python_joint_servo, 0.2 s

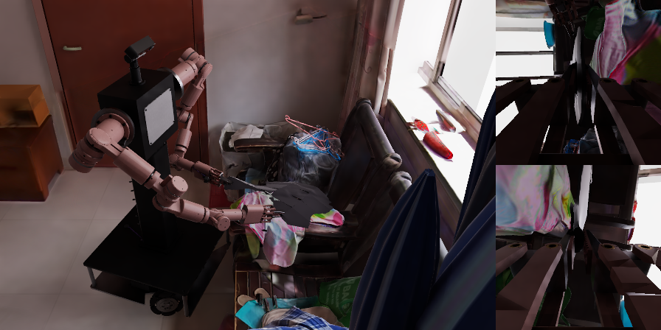R joints -38 90 8 -28 54 -17 -75, 585 -5 346, 65 68 -33, 23 24 95, 10. L joints -62 -110 148 -59 131 74 -33, 298 120 348, 98 -17 -9, -9 2 -100, 9. Camera 939 -1419 1594, -28 78 -56, 94 34 0
right.servo_j([-0.659, 1.573, 0.145, -0.481, 0.950, -0.301, -1.314])
right.gripper.move(0.010)
left.servo_j([-1.080, -1.921, 2.584, -1.029, 2.285, 1.298, -0.582])
left.gripper.move(0.009)

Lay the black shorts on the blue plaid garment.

right.servo_j([-0.693, 1.486, 0.208, -0.617, 1.012, -0.316, -1.435])
right.gripper.move(0.000)
left.servo_j([-1.020, -1.924, 2.591, -1.165, 2.307, 1.230, -0.490])
left.gripper.move(0.000)
